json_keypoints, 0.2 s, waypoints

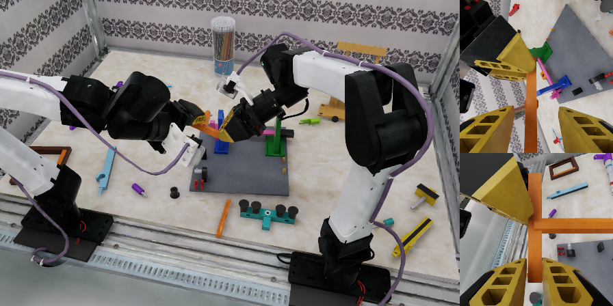R 173 -22 195, -35 76 -54, 92 17 -35, 14. L 156 33 213, 66 -52 -54, -40 37 -84, 45. Camera -433 -181 755, 69 17 -70, 23 -97 -1
{"right": {"points": [214.9, -113.4, 259.9, 157.5, -24.6, 200.8, 188.4, -18.8, 189.0]}, "left": {"points": [76.4, 95.6, 277.6, 143.0, 45.4, 185.4, 168.8, 21.2, 240.2]}}

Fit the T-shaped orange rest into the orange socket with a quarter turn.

{"right": {"points": [214.9, -113.4, 259.9, 163.7, -23.4, 198.4, 182.2, -20.0, 191.4]}, "left": {"points": [84.1, 85.5, 272.2, 151.5, 33.5, 181.5, 177.0, 10.7, 237.0]}}
